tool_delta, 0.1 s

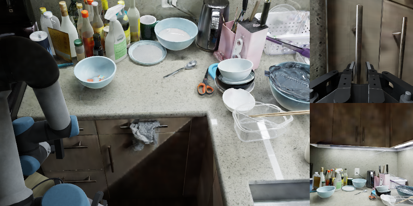R -423 1102 916, 8 44 90, 2 90 -44, 21. Camera 1013, 0 71 70, 100 0 0

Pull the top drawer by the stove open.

R502506487484500498501
